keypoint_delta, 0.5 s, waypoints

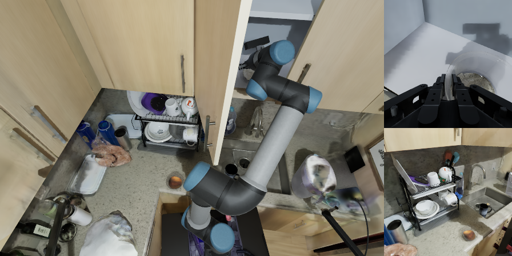R 243 562 772, -16 69 70, 95 -10 31, 11. Camera 1300, 0 80 60, 100 0 0

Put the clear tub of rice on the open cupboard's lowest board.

R501518504511498504490500498
